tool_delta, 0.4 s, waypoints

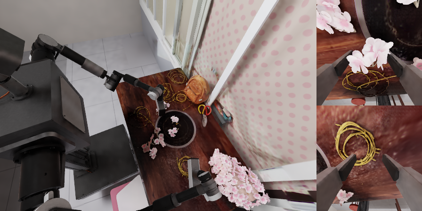R 189 899 70, 0 99 11, -2 11 -99, 47. L 15 917 501, 0 100 0, 19 0 -98, 59. Camera 971, 0 85 52, 100 0 0

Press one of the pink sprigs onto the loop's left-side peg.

R500499487500500500505 L500501491500500499491
